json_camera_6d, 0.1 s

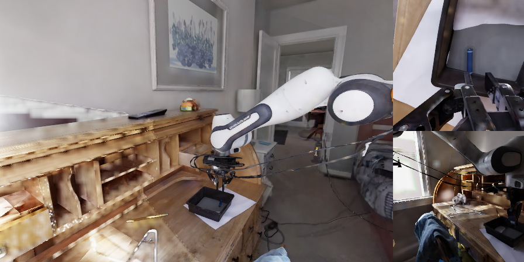R 112 266 895, 1 98 21, -96 -5 28, 23. Camera 537, -1 -98 -21
{"arm": {"position": [0.112, 0.266, 0.895], "rotation": [-0.288, 0.202, -0.936, -0.958, -0.048, 0.284], "gripper": 0.023}}

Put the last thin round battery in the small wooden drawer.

{"arm": {"position": [0.115, 0.266, 0.893], "rotation": [-0.286, 0.202, -0.937, -0.958, -0.044, 0.283], "gripper": 0.023}}
